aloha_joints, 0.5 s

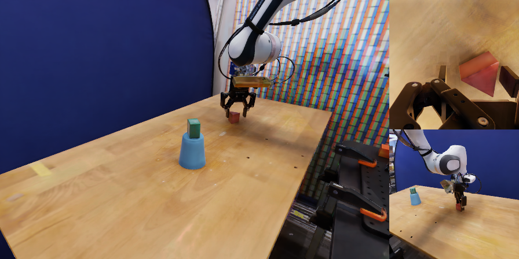R joints -7 37 -7 -112 9 149 22, 593 -156 27, -1 0 -100, 68 74 -1, 71. Camera 242 600 330, 54 -73 -41, -79 -61 3
[-0.123, 0.645, -0.128, -1.946, 0.156, 2.597, 0.381, 0.81]

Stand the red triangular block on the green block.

[-0.135, 0.657, -0.116, -1.931, 0.157, 2.593, 0.375, 0.80]
